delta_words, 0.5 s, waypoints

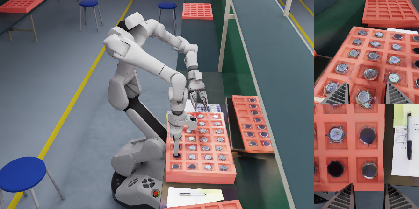R 97 1106 1207, 0 100 1, -4 1 -100, 44. L 262 1094 1565, 15 60 -79, -98 0 -18, 55. Base. Head 0 55. Camera 1309, 0 56 83, 100 0 0

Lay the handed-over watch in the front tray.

R left 2 up 8 near 2 tipaway 0 L right 0 tipaway 0 open 2 B500500500
